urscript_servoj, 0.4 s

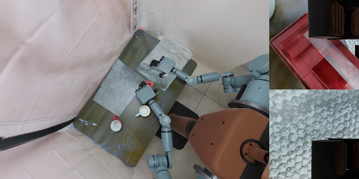R joints 100 -88 45 65 -88 -45 -79, 450 -266 16, -6 2 -100, -89 46 7, 92, tips -75 -59 117, -101 -164 116, -77 -178 113, -14 -82 62, 5 -92 52. L joints -110 -111 -36 52 -113 33 -78, 429 -57 74, -25 1 -97, 97 -2 -25, 67, tips -69 68 110, -92 160 115, -58 149 113, -12 83 61, 8 92 53. Camera 439 97 1059, 8 -11 -99, -84 -55 0
servoj([1.7529, -1.5362, 0.7812, 1.1262, -1.5317, -0.7839, -1.3743]) # right
rq_move(93) # right
set_thumb([-0.075, -0.059, 0.117]) # right
set_index([-0.101, -0.164, 0.116]) # right
set_middle([-0.077, -0.178, 0.113]) # right
set_ring([-0.014, -0.082, 0.062]) # right
set_little([0.005, -0.092, 0.052]) # right
servoj([-1.9247, -1.9459, -0.6292, 0.9120, -1.9801, 0.5740, -1.3534]) # left
rq_move(138) # left
set_thumb([-0.069, 0.068, 0.110]) # left
set_index([-0.092, 0.160, 0.115]) # left
set_middle([-0.058, 0.149, 0.113]) # left
set_ring([-0.012, 0.083, 0.061]) # left
set_little([0.008, 0.092, 0.053]) # left

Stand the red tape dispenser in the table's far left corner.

servoj([1.7521, -1.5400, 0.7806, 1.1277, -1.5284, -0.7825, -1.3775]) # right
rq_move(89) # right
set_thumb([-0.075, -0.060, 0.117]) # right
set_index([-0.100, -0.163, 0.117]) # right
set_little([0.005, -0.092, 0.053]) # right
servoj([-2.0179, -1.8396, -0.6792, 1.0060, -2.0516, 0.4863, -1.4012]) # left
rq_move(227) # left
set_ring([-0.012, 0.082, 0.061]) # left
set_little([0.008, 0.091, 0.053]) # left
